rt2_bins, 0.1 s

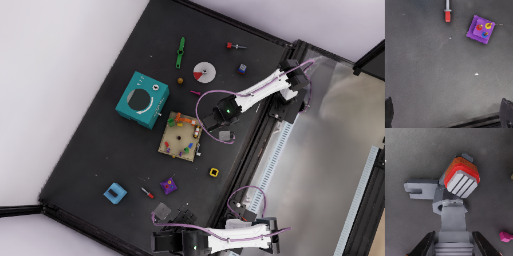R 210 -84 114, 7 -20 -98, 88 47 -4, 24. L 216 372 241, 36 -10 -93, -26 -97 0, 80. Camera 192 275 1369, 9 -20 -98, -90 -43 0

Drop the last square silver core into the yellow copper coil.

0 124 137 128 128 128 143 255 128 128 128 128 128 128 19
